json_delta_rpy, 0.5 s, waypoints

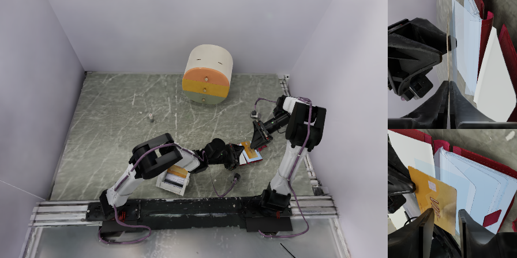R 263 -285 51, -25 75 -62, 20 -58 -79, 27. L 242 -229 60, 15 -94 -30, -10 28 -95, 0. Camera -175 35 938, 51 -5 -86, -3 -100 4

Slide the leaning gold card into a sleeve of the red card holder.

{"right": {"position": {"x": -2.2, "y": 2.5, "z": 1.1}, "rotation": {"roll": 0.0, "pitch": 0.4, "yaw": 0.0}}, "left": {"position": {"x": 0.1, "y": -0.1, "z": 0.5}, "rotation": {"roll": -0.1, "pitch": -0.1, "yaw": 0.0}}}
